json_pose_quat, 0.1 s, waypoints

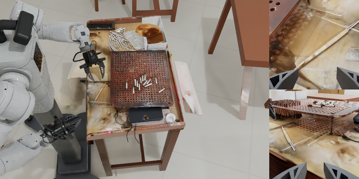R 146 -78 46, 79 58 -21, 59 -81 0, 21. L 251 172 43, 25 -67 -70, -94 -35 0, 56. Camera 366 -681 1203, 6 55 -84, 99 -10 0
{"right": {"position": [0.146, -0.078, 0.046], "rotation": [0.195, -0.741, -0.241, -0.595], "gripper": 0.021}, "left": {"position": [0.251, 0.172, 0.043], "rotation": [0.219, 0.758, -0.526, 0.317], "gripper": 0.056}}

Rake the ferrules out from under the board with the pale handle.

{"right": {"rotation": [0.195, -0.741, -0.241, -0.596], "gripper": 0.020}, "left": {"position": [0.265, 0.146, 0.020], "rotation": [0.213, 0.766, -0.516, 0.318], "gripper": 0.055}}
